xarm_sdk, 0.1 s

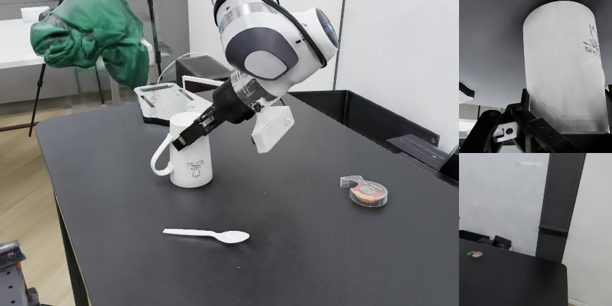R 509 398 88, -44 59 -68, -81 -58 2, 73. Camera 187 -351 480, 43 78 -46, 88 -48 0
arm.set_servo_cartesian([509.1, 398.4, 88.2, 178.4, 47.2, -55.8])
arm.set_gripper_position(706)

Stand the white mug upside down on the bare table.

arm.set_servo_cartesian([509.1, 398.4, 88.2, 178.4, 47.2, -55.6])
arm.set_gripper_position(365)
